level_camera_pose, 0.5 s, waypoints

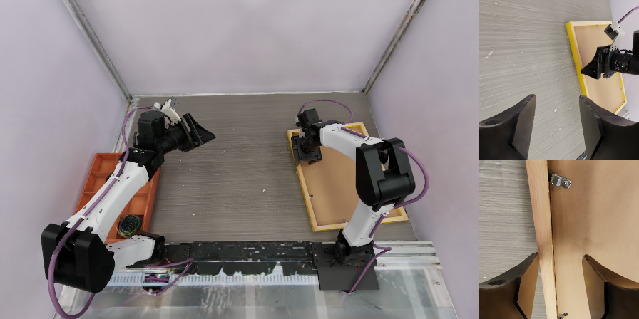R 230 823 459, -2 96 28, 100 -1 10, 46. L -124 629 446, 59 42 69, 69 -70 -16, 48. Camera 859, -2 87 50, 100 2 0
R557706365498596528600499510046 L469657362559542569569430484048

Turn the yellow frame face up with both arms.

R557704367497594533600500509046
